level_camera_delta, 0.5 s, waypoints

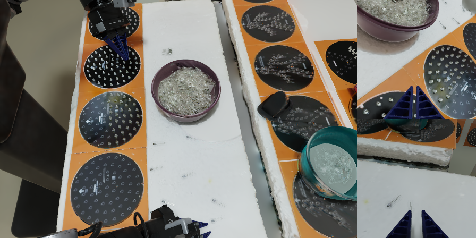R 57 557 22, 82 49 28, 33 0 -95, 14. L -154 554 486, 46 57 -68, -56 -41 -72, 6. Camera 643, 0 89 45, 100 0 0

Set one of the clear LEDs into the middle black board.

R500518504501500496499 L450520450487516509499
